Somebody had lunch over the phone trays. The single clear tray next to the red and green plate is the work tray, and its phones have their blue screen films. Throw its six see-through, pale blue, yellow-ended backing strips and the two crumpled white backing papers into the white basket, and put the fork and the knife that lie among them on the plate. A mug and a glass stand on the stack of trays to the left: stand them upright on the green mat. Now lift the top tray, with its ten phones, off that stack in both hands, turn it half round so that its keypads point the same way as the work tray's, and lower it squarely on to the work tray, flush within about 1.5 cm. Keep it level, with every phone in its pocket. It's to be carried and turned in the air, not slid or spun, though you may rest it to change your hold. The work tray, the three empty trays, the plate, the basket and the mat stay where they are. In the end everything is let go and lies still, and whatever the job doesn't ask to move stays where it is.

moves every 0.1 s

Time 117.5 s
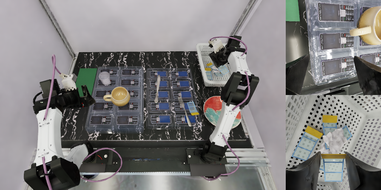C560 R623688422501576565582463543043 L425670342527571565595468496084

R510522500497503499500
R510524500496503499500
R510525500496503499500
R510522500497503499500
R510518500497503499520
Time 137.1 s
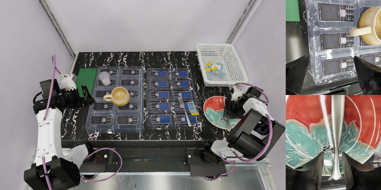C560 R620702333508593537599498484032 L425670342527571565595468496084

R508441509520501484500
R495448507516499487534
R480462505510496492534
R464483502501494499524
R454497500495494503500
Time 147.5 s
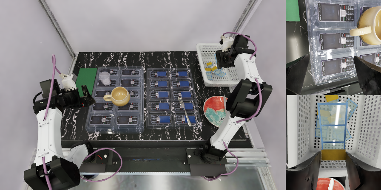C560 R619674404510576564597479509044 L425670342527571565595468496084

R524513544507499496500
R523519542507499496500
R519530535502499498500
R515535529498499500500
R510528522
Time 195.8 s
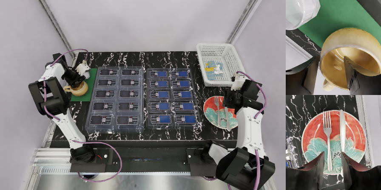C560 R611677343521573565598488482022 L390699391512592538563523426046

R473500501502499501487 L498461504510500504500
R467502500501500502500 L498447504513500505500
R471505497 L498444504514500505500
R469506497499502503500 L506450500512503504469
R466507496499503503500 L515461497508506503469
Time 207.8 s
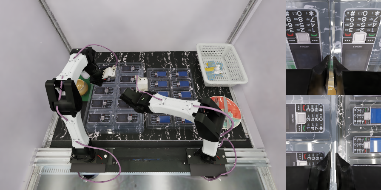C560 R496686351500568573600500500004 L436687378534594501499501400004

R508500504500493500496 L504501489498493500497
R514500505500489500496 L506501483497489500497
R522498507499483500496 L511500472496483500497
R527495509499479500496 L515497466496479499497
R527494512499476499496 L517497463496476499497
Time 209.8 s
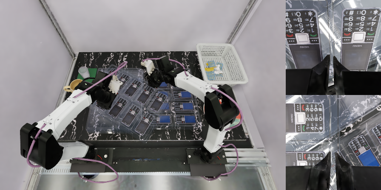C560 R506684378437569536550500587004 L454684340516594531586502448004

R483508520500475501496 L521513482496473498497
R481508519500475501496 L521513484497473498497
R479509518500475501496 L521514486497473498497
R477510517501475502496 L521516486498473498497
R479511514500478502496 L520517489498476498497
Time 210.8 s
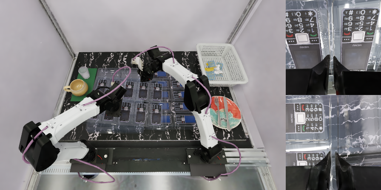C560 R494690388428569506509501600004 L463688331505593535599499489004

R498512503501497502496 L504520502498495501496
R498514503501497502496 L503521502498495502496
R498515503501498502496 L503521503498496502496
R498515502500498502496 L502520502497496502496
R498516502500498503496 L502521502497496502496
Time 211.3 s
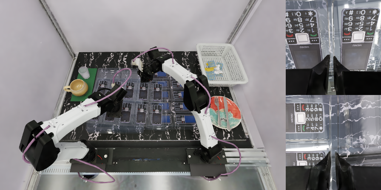C560 R494692388429570505508501600004 L464691331505593535600498490004

R498516502500498503496 L502521502497496502496
R497515502500498503496 L502520502498496502496
R498514502500498503496 L502519502498496502496
R497511502500498503496 L501516502498496502496
R498510502500498503496 L501515502498497502496
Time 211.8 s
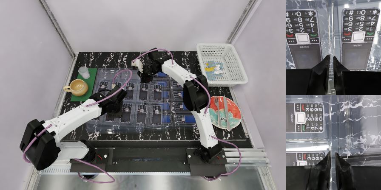C560 R494694388429570505508501600005 L464693331505593535600498491004

R498509502500498503496 L501514502498497502496
R498509502500498503496 L501514502498497502496
R498509502500498503496 L501513502498497502496
R498508502500499503496 L501513502498497502496
R498506501 L501511502498497502496
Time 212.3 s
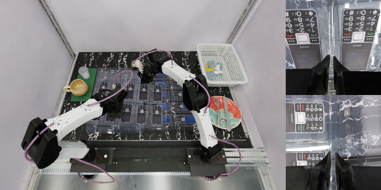C560 R494696389428569504507501600005 L464695331504594534600499491004

R498501500 L501507501499497501496
R498500500 L501504501
R498500500 L500502501
L500502501
L499501501
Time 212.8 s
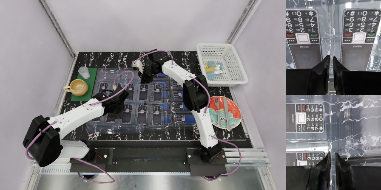C560 R494696389427569504506501600004 L464696331503594534600500493004

hold
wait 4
R499500499500500500514 L500500500500500500514
R498500499500500500511 L500500500500500500512
R498500499500500500510 L500500500500500500510
R501502494496501499500 L497501498
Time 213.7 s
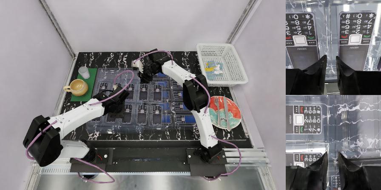C560 R494696390426567506505497600016 L466696332505594535600497493015

R501502494496502499500 L496501496498500503500
R501502494496502499500 L496501496498500503500
R501496495497502500500 L496495498500500500500
R501488495499501500500 L497488499503500498500
R501480496500501501500 L498479500506500496500
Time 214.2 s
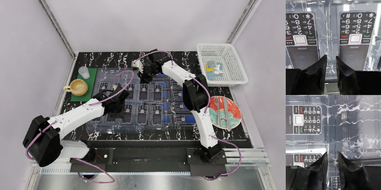C560 R493696390426567506505497600016 L466695332506593536600497493015

R501472496502501502500 L499471501509500493500
R501463496504501502500 L499468500511500492500
R501454496505501503500 L500467501511500491500
R501448496506501504500 L499470499510500492500
R502448496506501504500 L498474499509500494500
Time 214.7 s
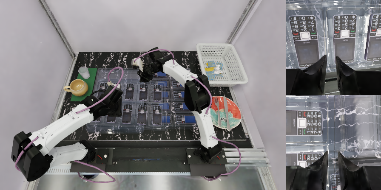C560 R493690391424565508505493600016 L466684333516586549599486492015

R502454495506501503500 L498479498507500495500
R502463494504501502500 L497483498506500496500
R503473493 L497489499503500498500
R504481493 L498494499
R504485493 L498498499
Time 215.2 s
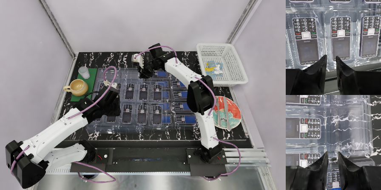C560 R493682391422562512506488599016 L466679332520582553598482491015

R504485493 L498498499
R504485492 L499498499
R504485492 L499498500
R504486493 L499498500
R504490494 L499497500
R504496496 L500497501
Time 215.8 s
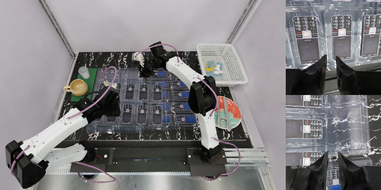C560 R493678390422561513506487599016 L466680332519583553598483491015

R502502498497501499500 L500497501
R501505499 L501497502
R500504501 L501496502
R499503502 L501497502
R499502503 L500498501
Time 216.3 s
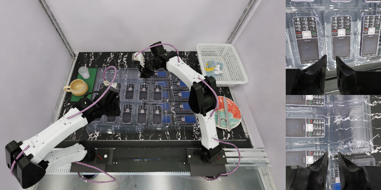C560 R494678389423562512507489599016 L466679332520582553598482491015

R499502503
R498502502
R499504501
R499506501
R500505501
R503505493498506498500 L495500508502506501500
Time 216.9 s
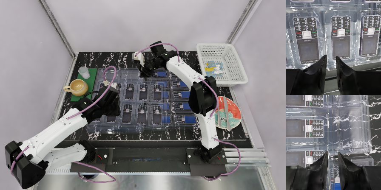C560 R494677389423562512507489599016 L466679332520582553598482490015

R507505484496513496500 L490499516503511502500
R511504475493520494500 L485498525505518502500
R512492470494524495500 L486497531506524502500
R508476472498525496500 L490497534507530502500
R508474474499527497500 L494497535508533503500
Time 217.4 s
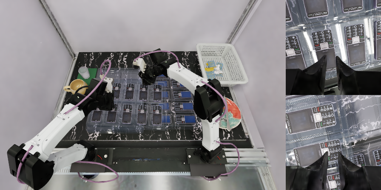C560 R498682379433571520528499596016 L456679341524582552596488475015

R509480476498528496500 L498495535509535502500
R511490475496529495500 L499493535510536501500
R510495475494530494500 L500493534510535501500
R510496474494530493500 L501495533509535501500
R509495474494530493500 L503496532509535501500
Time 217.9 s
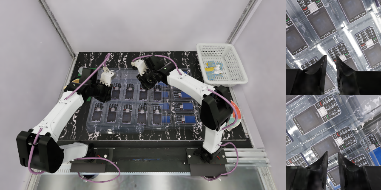C560 R499679369447578535556502583016 L452678354537580546582494443015

R511496472493531493500 L504496530509534501500
R511497467492530494500 L505498531508533499500
R510498463491530496500 L506499532507533498500
R507499459490530497500 L509501532506532496500
R504499457489530499500 L512503531506532496500
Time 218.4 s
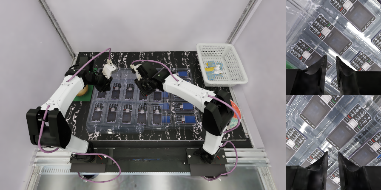C560 R498679357463584539579507561016 L451677369550577539558503419015

R499500458489531499500 L517503527506532495500
R495501459489531499500 L521503526505533495500
R491501461490532499500 L524503525505532494500
R487499464490532500500 L525505523504532494500
R484502468490532500500 L526507519503531494500
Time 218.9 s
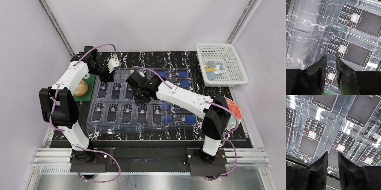C560 R491678341473589537594516532016 L456677384562574526527512404015

R485509468489532498500 L527507517503531494500
R489517471488531496500 L526511512501529494500
R493520474489528495500 L524514506499527494500
R499516483493522495500 L520514496497521495500
R504517490496515493500 L518516490493514495500
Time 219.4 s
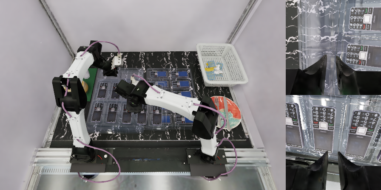C560 R484682332482593531598518503016 L460681394567572514501518402015

R506517495498509492500 L516516487491509495500
R505518497499505491500 L515515489490505495500
R505516497499503492500 L514514490490504495500
R506515498500501492500 L513514489490503495500
R507512498500501493500 L513512489491502494500
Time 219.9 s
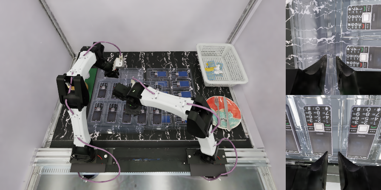C560 R484687330489595528599513494016 L461685394568573507495514401015

R507512499501500493500 L512512489491502494500
R507513499501500493500 L512513489491502494500
R507514499500500492500 L512515489491502495500
R507511499501500493500 L512512489491502495500
R507509500501500494500 L511508489492502495500
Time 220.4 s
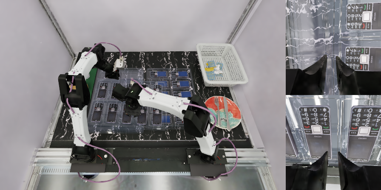C560 R484690330492596526599510494016 L461688394568573505495511401015

R507506499502500495500 L511505489493502495500
R507504499502500495500 L512503489494502495500
R507504499502500495500 L511503489494501495500
R507504499502500495500 L511504489494501495500
R507504500501500495500 L510504490494501495500
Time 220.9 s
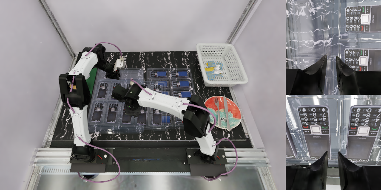C560 R484690330493596527599509494016 L463688393569572503494510401015

R506504500501500496500 L507504491494501496500
R505503500 L504505493495500498500
R502502500 L501504496
hold
hold
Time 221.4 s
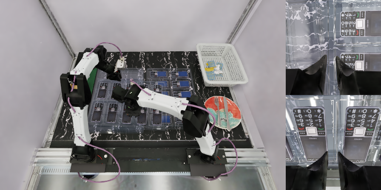C560 R485691330496596528600506494016 L464690392571570500494506400015

hold
R501502498 L500500500
R502502497 L501501500
R502503498 L500503500499500501500
R502504498 L500505500
R501505499499500500500 L499507500498500501500
R501506499 L499509500
R500507500499500499500 L499512500497500501500
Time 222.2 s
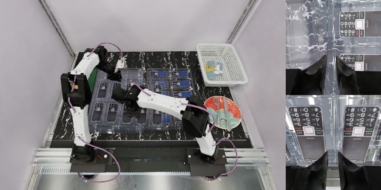C560 R486692329497596528600504494016 L465691391571570499494505400015

R500509499 L499512500497500501500
R500510500 L499512500497500501500
R500511500499500499500 L499511500
R500511500499500499500 L499508501
R500512500498500498500 L499506501498500501500
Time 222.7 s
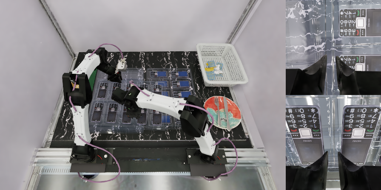C560 R487695329499596527600502494016 L465694391571570497494502400015

R500511500 L499506501
R499509500 L499505501
R499504500 L499502502
R498502500 L499499502
R498502500 L499499502
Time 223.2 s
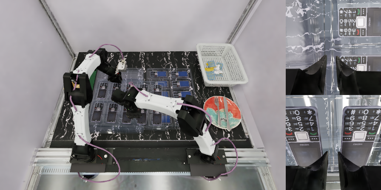C560 R487697329501597526600500494016 L465695391571570495493500400015

R499502500 L499499502
R498502500 L499499502
R498502500 L499499502
R499502500
hold
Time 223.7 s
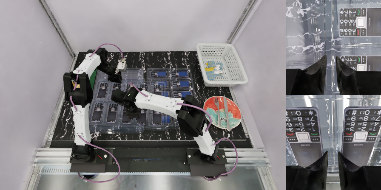C560 R487697329501597526600501494016 L465695391571570495493500400015

hold
hold
hold
R499500500500500500484 L499501502501500500485
R498500500500500500484 L499501502501500500485
